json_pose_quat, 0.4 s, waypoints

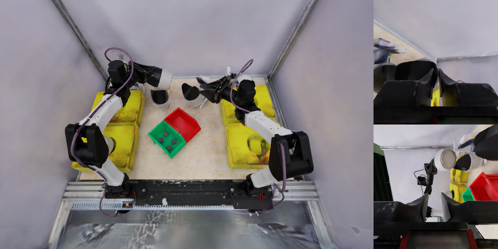R 393 -80 296, 59 80 -1, -2 0 -100, 35. L 522 165 303, 89 -43 -16, -1 -36 93, 13. Camera -111 -23 857, 49 3 -87, 0 -100 -3
{"right": {"position": [0.393, -0.080, 0.296], "rotation": [0.668, -0.675, 0.227, -0.216], "gripper": 0.035}, "left": {"position": [0.522, 0.165, 0.303], "rotation": [0.483, 0.703, 0.292, 0.434], "gripper": 0.013}}

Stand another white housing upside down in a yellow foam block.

{"right": {"rotation": [0.666, -0.675, 0.228, -0.219]}, "left": {"position": [0.451, 0.101, 0.300], "rotation": [0.641, 0.618, 0.333, 0.309], "gripper": 0.000}}
